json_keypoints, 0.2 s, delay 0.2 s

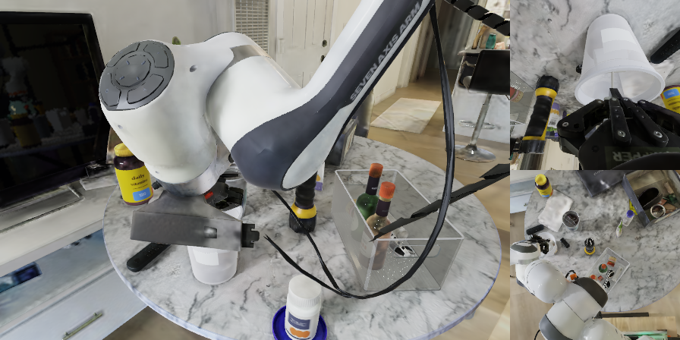R 549 369 131, 42 -42 -80, 74 68 2, 1. Camera 148 597 444, 69 -57 -45, -63 -77 0
{"arm": {"points": [499.1, 419.8, 227.8, 541.1, 361.6, 131.1, 556.9, 376.1, 131.6]}}

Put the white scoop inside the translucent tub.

{"arm": {"points": [500.6, 419.3, 228.8, 543.2, 361.8, 131.9, 557.9, 375.3, 132.4]}}
